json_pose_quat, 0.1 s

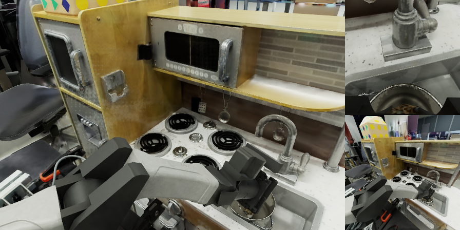R 644 -210 -26, 78 -19 -60, -23 -97 0, 38. Camera 202 -324 543, 61 57 -55, 66 -75 -5
{"arm": {"position": [0.644, -0.210, -0.026], "rotation": [0.052, 0.889, -0.106, 0.443], "gripper": 0.038}}

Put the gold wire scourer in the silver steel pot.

{"arm": {"position": [0.641, -0.209, -0.029], "rotation": [0.050, 0.891, -0.112, 0.437], "gripper": 0.034}}
